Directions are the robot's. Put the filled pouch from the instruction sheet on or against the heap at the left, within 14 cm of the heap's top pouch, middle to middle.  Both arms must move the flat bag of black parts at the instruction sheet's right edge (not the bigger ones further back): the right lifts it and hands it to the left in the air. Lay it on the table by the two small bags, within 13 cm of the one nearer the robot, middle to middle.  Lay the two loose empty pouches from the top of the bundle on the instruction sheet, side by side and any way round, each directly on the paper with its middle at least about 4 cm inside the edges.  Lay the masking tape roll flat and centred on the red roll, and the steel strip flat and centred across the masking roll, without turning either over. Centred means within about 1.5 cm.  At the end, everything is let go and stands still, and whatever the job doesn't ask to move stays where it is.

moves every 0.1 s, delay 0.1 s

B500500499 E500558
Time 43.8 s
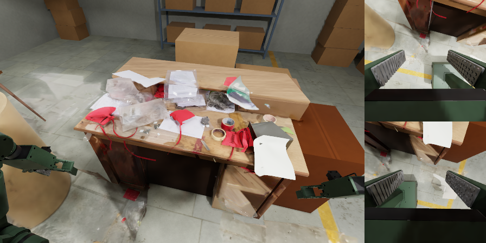C543 R608646314501595532600499500087e614634266 L391646335501596529600499501087e386630279 E500544

E500557
E500522
hold
hold
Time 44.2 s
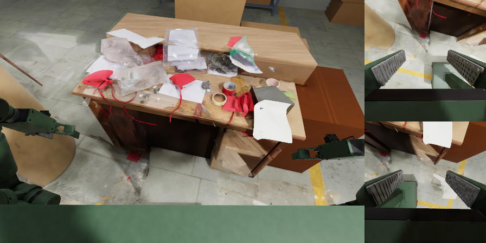C555 R608644315501595532600499501087e615632267 L391643332501596529600499502087e387627276 E500554

B505502499
B509503498
B514505497
B517506497
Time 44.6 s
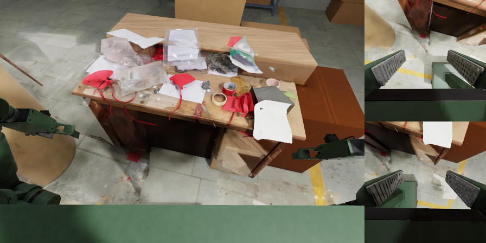C555 R608644315501595532600499501087e615632267 L391643333501596529600499502087e386627277 E500554

B518506497
B518506496
B518506496
B519507496
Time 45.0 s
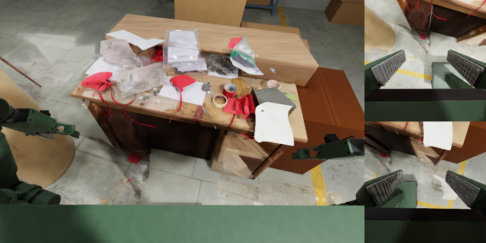C555 R611639315501595532600499501087e618627266 L394639332501596529600499502087e389623276 E500554

B519507496
B519507496
B518506496
B518506496
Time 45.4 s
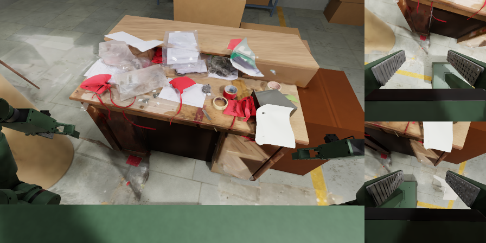C554 R610644317501595532600499500087e616632268 L393644337501596529600499501087e388627281 E500554

B518506496
B518507496
B519507496
B519507496
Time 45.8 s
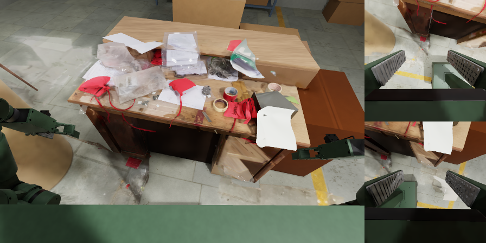C555 R610641315501595532600499500087e616629267 L393640336501596529600499501087e388624280 E500554

B519506497
B518506497
B518506496
B518507496
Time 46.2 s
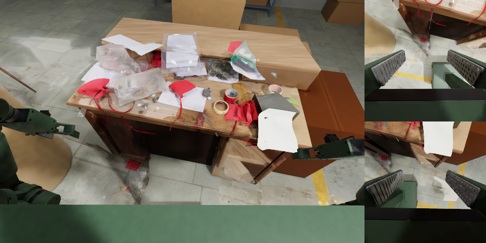C554 R609644317501595532600499500087e615632269 L392643338501596529600499501087e386627282 E500554

B518507496
B518507496
B518506496
B518506496
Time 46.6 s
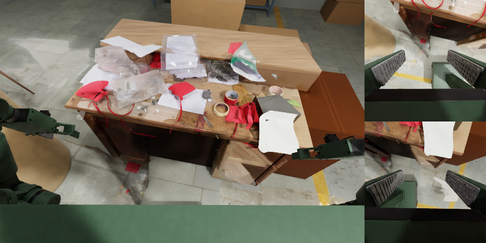C554 R610643319501595532600499501087e617631271 L393643337501596529600499502087e388627281 E500554

B519506496
B519507496
B519507496
B519507496
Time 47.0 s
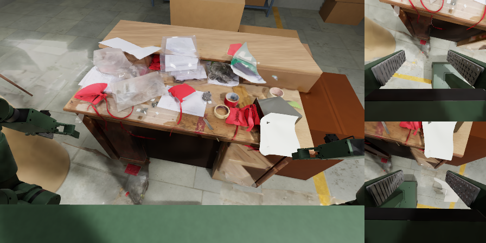C554 R610642317501595532600499500087e616630268 L393641338501596529600499501087e388625282 E500554

B518506496
B518506496
B518506496
B518507497
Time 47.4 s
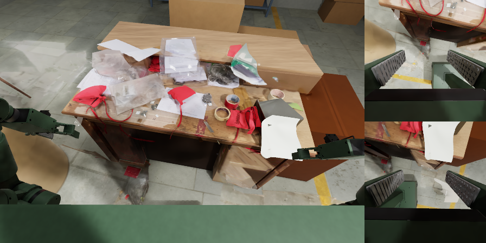C554 R607643316501595532600499500087e614631267 L390642336501596529600499501087e385626280 E500554

B518507497
B518507496
B518507496
B519506496
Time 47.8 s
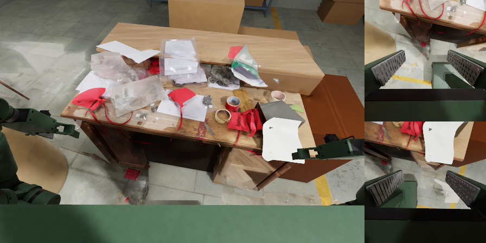C555 R609644313501595532600499500087e616632265 L392643333501596529600499501087e387627277 E500554

B519506496
B519506496
B518507496
B518507496
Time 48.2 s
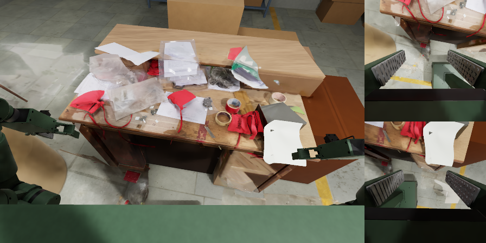C554 R607641320501595532600499500087e614629272 L390640340501596529600499501087e385624284 E500554

B518507496
B518506496
B518506496
B518506496
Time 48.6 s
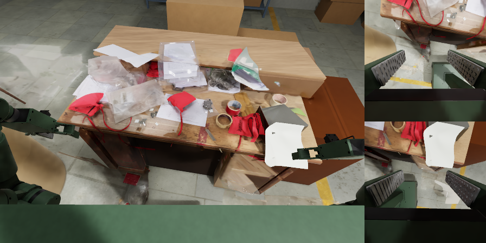C554 R609643317502595532600499499087e614631268 L392642339501596529600499500087e386626283 E500554

B518507497
B519507497
B519507496
B519507496
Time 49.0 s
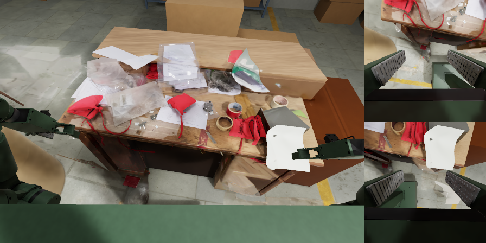C555 R611645313501595532600499499087e617633265 L394644335501596529600499500087e388628279 E500554

B518506496
B518506496
B518506496
B518507496
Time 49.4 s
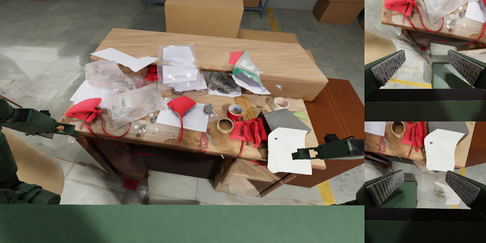C554 R610644316501595532600499500087e616632267 L393643337501596529600499501087e388627281 E500554

B518507496
B519507496
B519507496
B519506497
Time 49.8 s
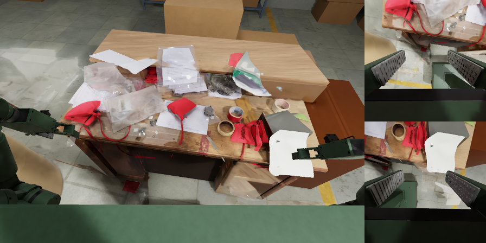C554 R609643318501595532600499501087e616631270 L392642335501596529600499503087e387626279 E500554

B518506497
B518506496
B518507496
B518507496
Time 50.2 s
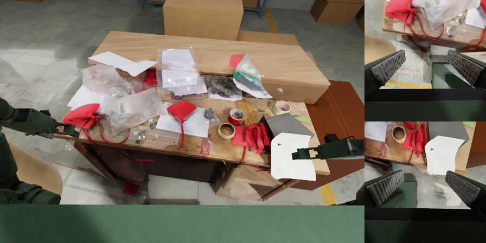C554 R609642314501595532600499500087e615630265 L392641334501596529600499501087e387625278 E500554

B518507496
B518507496
B518506496
B519506496
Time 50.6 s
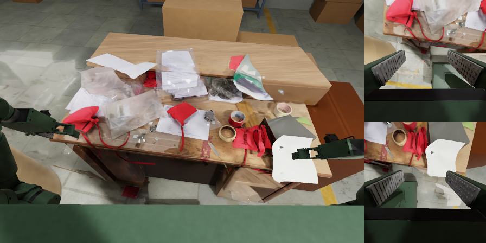C554 R611644317501595532600499500087e617632269 L394643337501596529600499501087e389627281 E500554

B519506496
B519507496
B518507496
B518507496
